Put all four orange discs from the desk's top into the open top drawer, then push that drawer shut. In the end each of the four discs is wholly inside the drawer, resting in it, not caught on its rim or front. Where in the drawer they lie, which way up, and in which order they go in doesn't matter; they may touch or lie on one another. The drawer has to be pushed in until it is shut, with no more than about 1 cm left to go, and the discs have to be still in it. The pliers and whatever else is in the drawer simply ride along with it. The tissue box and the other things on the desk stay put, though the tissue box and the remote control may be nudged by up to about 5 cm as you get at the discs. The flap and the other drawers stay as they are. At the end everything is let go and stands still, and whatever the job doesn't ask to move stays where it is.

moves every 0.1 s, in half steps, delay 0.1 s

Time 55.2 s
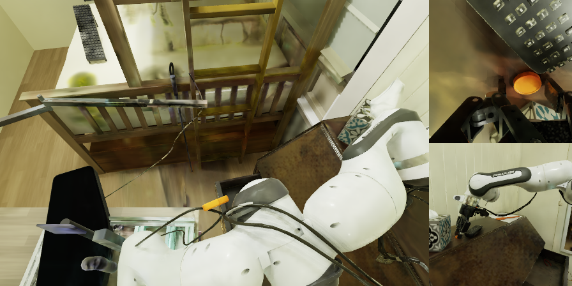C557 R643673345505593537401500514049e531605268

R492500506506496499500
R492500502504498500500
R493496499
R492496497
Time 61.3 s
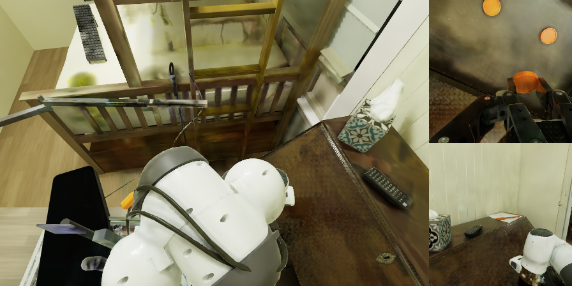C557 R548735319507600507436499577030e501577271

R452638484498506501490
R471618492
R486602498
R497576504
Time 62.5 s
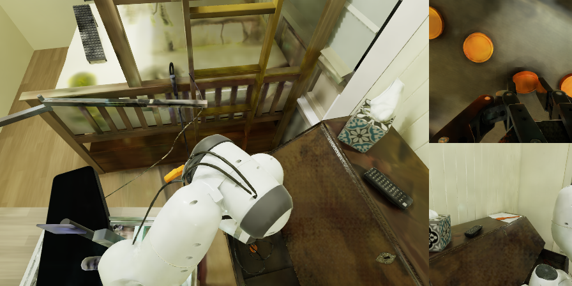C557 R543763317507600506438500578030e513598292

R490498503501500502516
R490496503501500502516
R488496504501500502509
R488496504
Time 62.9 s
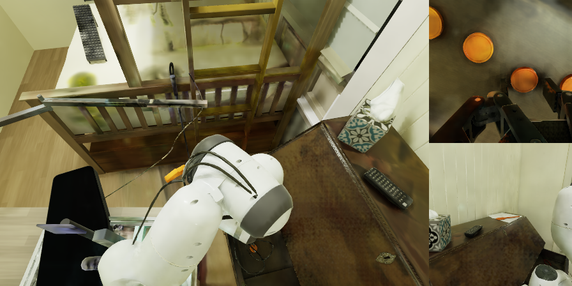C557 R543763317507600506438500579046e513598292

R488496504
R489496501
R493496499
R495496498
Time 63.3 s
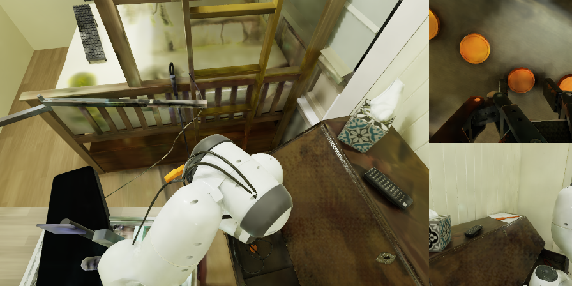C557 R542763317507600506438500578046e513598292

R496496497
R496496497
R498496496
R499494498
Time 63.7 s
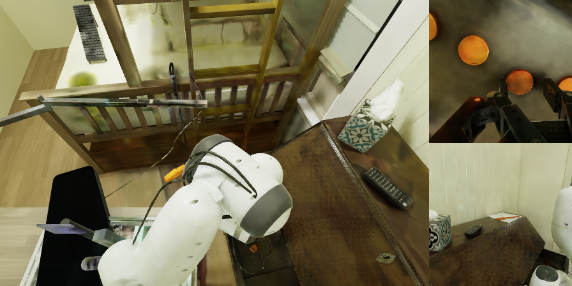C557 R542763317507600506438500578046e513598292

R501494497
R502494499
R502496499
hold
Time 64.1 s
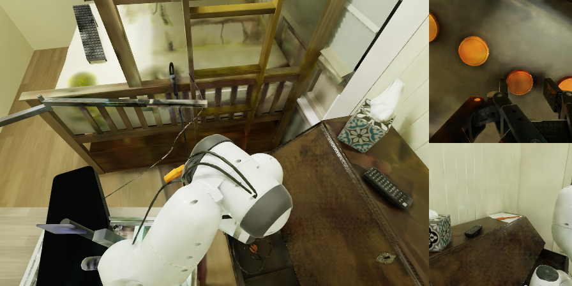C557 R542763317507600506438500578046e513598292

hold
hold
hold
hold
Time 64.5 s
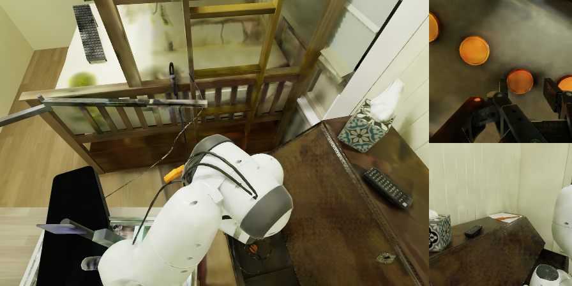C557 R542763317507600506438499579046e512596291

hold
R497478499
R497456499
R494410496497504504500
R490370494496510506500
R471344487494520510500
R456330479491530513500
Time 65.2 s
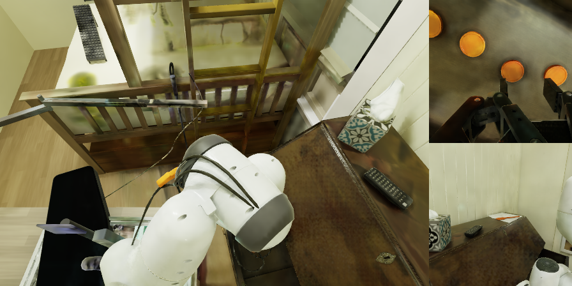C557 R541753318505600506440498580046e508588284

R410360466488540517460
R373394460487544520460
R342440455487546520460
R329474457487546520467
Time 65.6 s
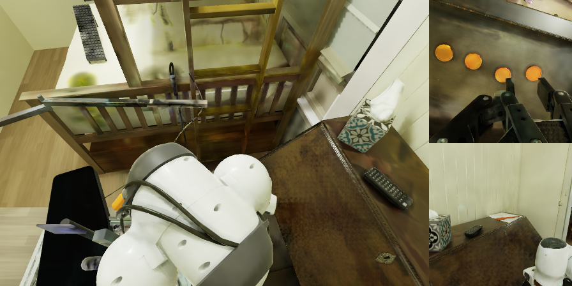C557 R530733315497600501456498590028e494573269

R346514460489542519476
R366544468492538515486
R411568482494526510500
R445586498498518505500
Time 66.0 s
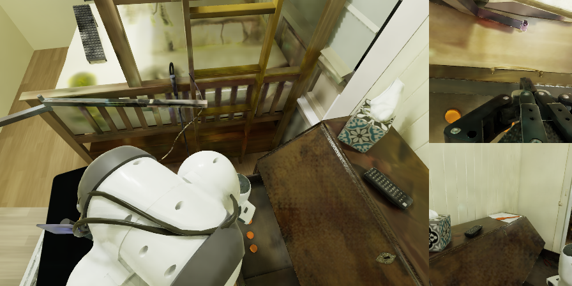C557 R506735308488599497474500597000e487570269

R473586509500510504500
R489584510500508504500
R509564513500506500500
R523544520500504496500
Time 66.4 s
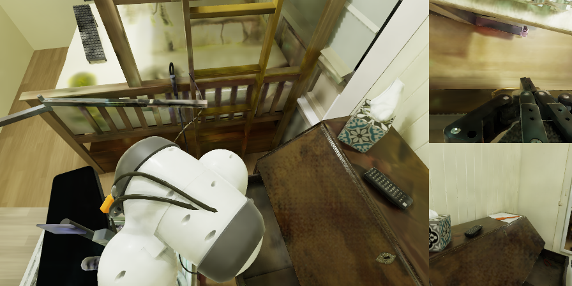C557 R502743307487599497478500597000e493574275

R539530525502502490500
R550520529502502486500
R563516529503502483500
R573516531503502479500
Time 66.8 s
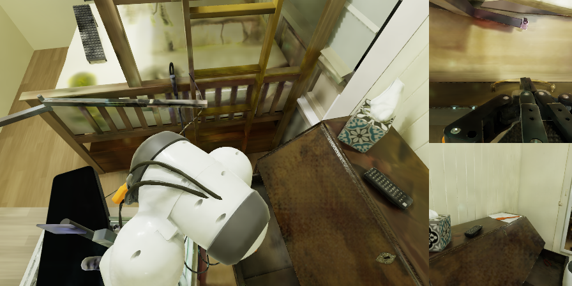C557 R508746308492600499478499598000e495577280

R587518533504502476500
R604520534504502471500
R624520539506504468500
R639520543506504463500
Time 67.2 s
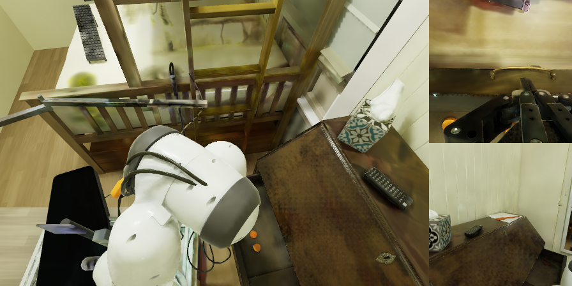C557 R515746310501600500477500597000e493579284

R646520544508504462500
R651520544507502461500
R651520544507500459500
R654518540505498460500
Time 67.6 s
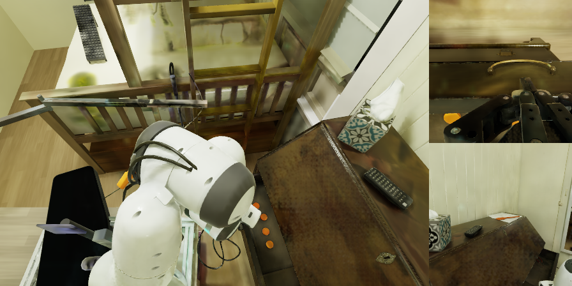C557 R531747314515599505480498598000e493583291

R654518540504498458500
R654516540504498458500
R646516538503498461500
R638514535501496466500
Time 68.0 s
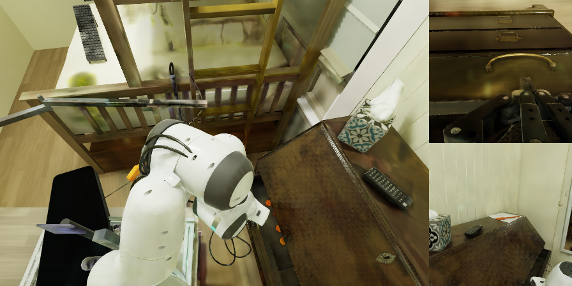C557 R548748318532594509481497598000e494591300

R619512528500496473500
R604510525499496480500
R587506522497498486500
R576506518498498487500
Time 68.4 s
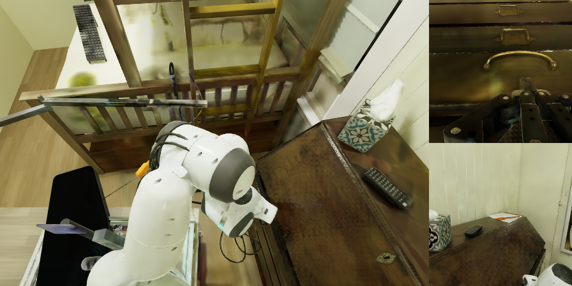C557 R558749321538592510480498598000e496596303

R571504517497496490500
R566504517496496491500
R558504514496496493500
R550504511496496493500
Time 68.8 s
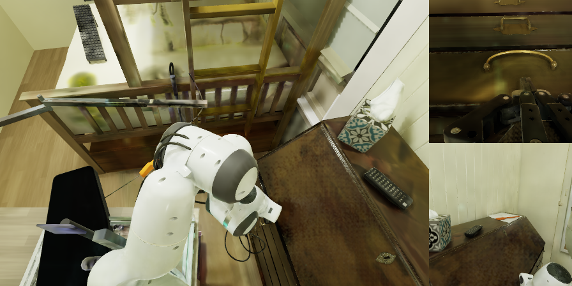C557 R563749322540591510480498598000e498597304

R543504510496496493500
R538506510496496493500
R538506508496496493500
R538506508496496493500
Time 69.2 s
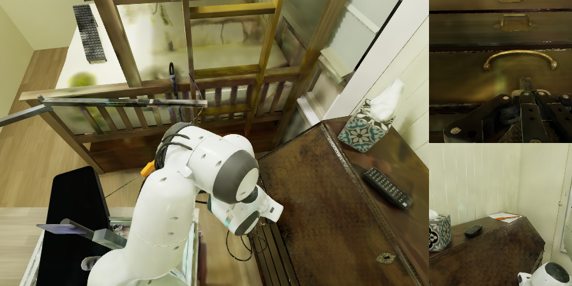C557 R564749322540591510480498598000e498597304

R536504509497498495500
R533502508499500494500
R533498508499500494500
R533498508499500494500
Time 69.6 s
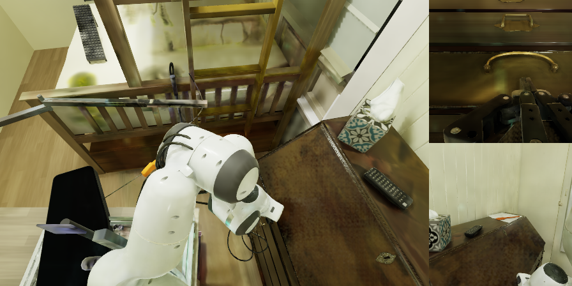C557 R565750322540591509479499598000e498598304

R533498508499500494500
R508494503499500494500
R486492498501500493500
R446478489497500504540
R407464479495500516540
R389446474493500526540
R387430473493500530540
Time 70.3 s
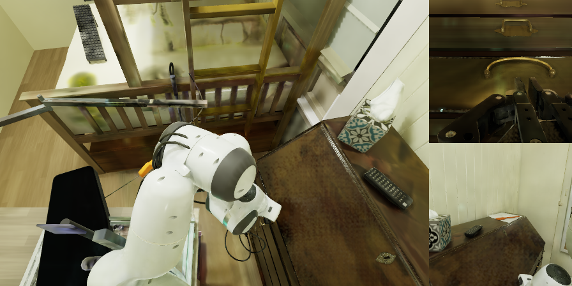C557 R560749321538592508479500598017e496596303

R404426478494500525540
R421432479496500520540
R438454479498500514540
R450474480498500510539
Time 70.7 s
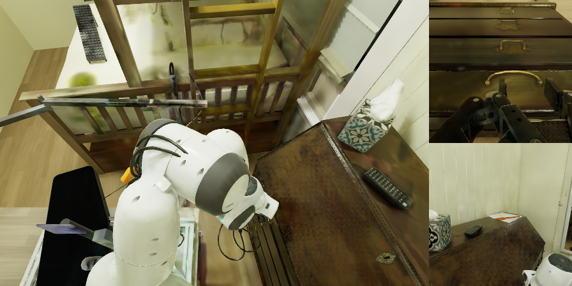C557 R551740320528596506479500598057e491585295

R462488481498500505530
R467494483497500504521
R471496485497500504512
R473494486
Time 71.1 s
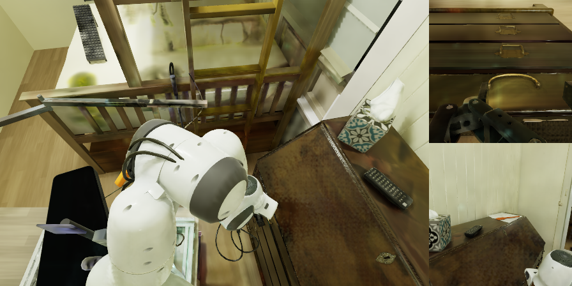C557 R549739319526596506479500598087e489582292

R478494491
R484492495
R492494497
R497496499
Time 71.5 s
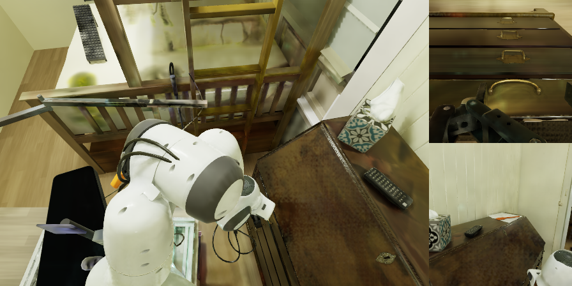C557 R546739318525597505479500598087e488581291

hold
hold
R503502501
R503502501
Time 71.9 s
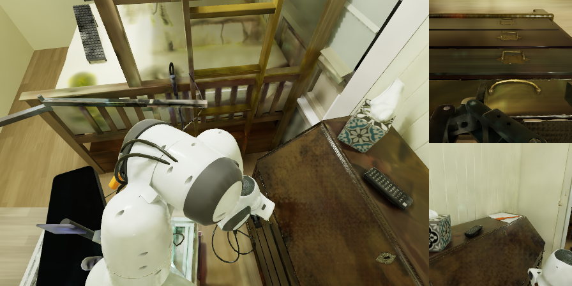C557 R546738318525597505479500598087e488580291

R503502501
R503502501
R503502501
R503502501
R503502501
R503502501
R503502501
R503502501
R503502501
R503502501
R503502501
R503502501
R503502501
R503502501
R503504501
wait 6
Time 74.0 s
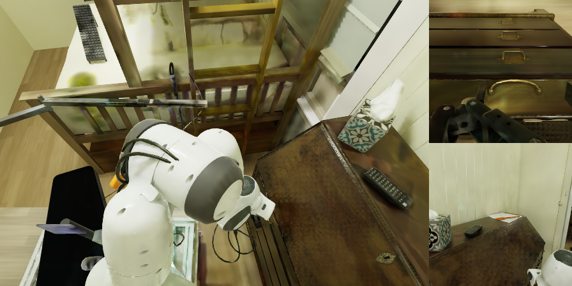C557 R546739318525597505479501598087e488581291

done
